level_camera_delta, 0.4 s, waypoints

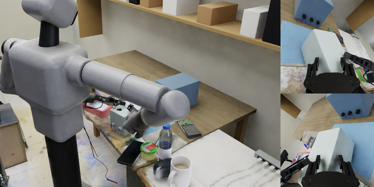R -12 720 1180, 4 35 94, 73 63 -26, 47. L -85 719 1232, 94 31 10, 28 -59 -76, 57. Camera 831, 0 47 88, 100 -1 0

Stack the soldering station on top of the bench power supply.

R496494508501498502499 L505495499498501499499
